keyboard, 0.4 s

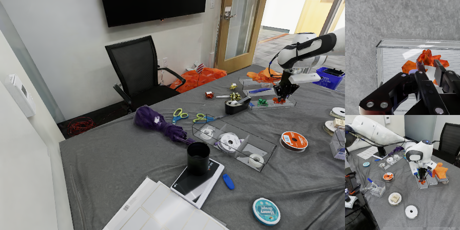R 589 560 845, 0 100 -1, -100 0 -9, 20. Camera 600, -3 61 79, 100 5 0

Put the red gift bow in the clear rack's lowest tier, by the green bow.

> a1 x20
